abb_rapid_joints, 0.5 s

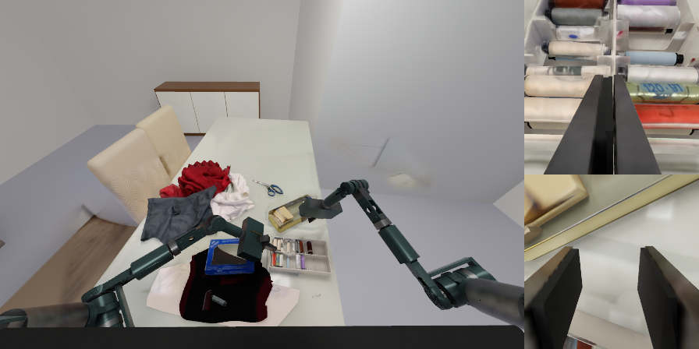R joints -62 73 68 -83 37 86 17, 593 -213 79, 20 29 -93, 10 -95 -28, 29. L joints -108 -91 142 -79 -55 55 56, 466 -51 52, -6 -79 -61, -100 8 0, 0. Torso joints 196. Base. Camera 104 0 780, 76 -1 -66, 0 -100 0
T_ROB_R: MoveAbsJ [-62.5,73.4,67.7,-83.4,37.0,86.1,16.6], vmax, fine, tool0;
T_ROB_R: g_MoveTo 29.3;
T_ROB_L: MoveAbsJ [-108.0,-90.7,142.4,-78.9,-55.1,55.1,56.5], vmax, fine, tool0;
T_ROB_L: g_MoveTo 0.0;
Set_torso [196.0];
Set_base [0.0,0.0,0.0];

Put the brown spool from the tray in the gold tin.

T_ROB_R: MoveAbsJ [-66.0,65.3,60.6,-92.1,52.1,89.0,31.4], vmax, fine, tool0;
T_ROB_R: g_MoveTo 28.7;
T_ROB_L: MoveAbsJ [-108.0,-90.7,142.4,-78.9,-55.0,55.2,56.5], vmax, fine, tool0;
